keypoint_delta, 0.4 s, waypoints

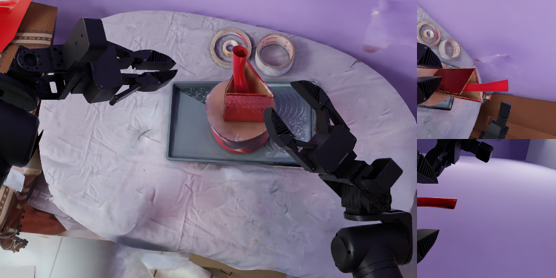R 119 855 294, -66 -42 62, 67 5 74, 60. L -69 867 345, 84 50 23, 26 0 -97, 10. Camera 1182, 0 97 25, 100 0 0

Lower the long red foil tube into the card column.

R525495475496501495502500502 L500500500501500495499500504
